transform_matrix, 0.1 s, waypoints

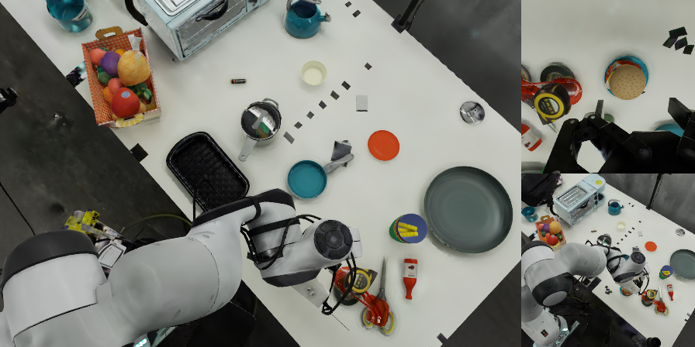R 406 -326 125, -3 0 -100, 15 99 0, 87. Camera 306 -243 1179, 20 11 -97, 49 -87 0
matrix: -0.989 0.148 -0.027 0.406 0.148 0.989 0.004 -0.326 0.027 0.000 -1.000 0.125; gripper: 0.087

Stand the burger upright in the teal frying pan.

matrix: -0.993 0.118 -0.003 0.406 0.118 0.993 -0.002 -0.329 0.003 -0.002 -1.000 0.124; gripper: 0.088
